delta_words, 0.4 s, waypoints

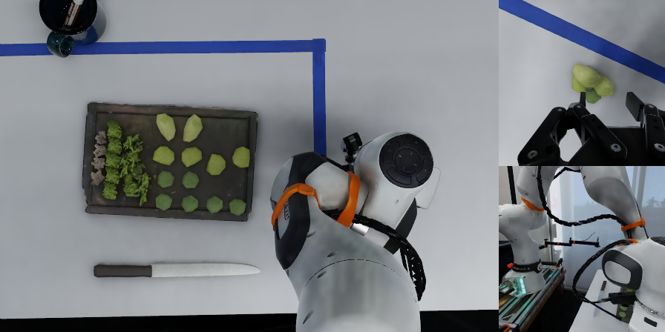R 199 1060 54, 1 100 0, -41 1 91, 60. Camera 1117, 0 100 7, 100 0 0

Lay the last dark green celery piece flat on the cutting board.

R right 30 up 2 near 2 cw 9 open 1
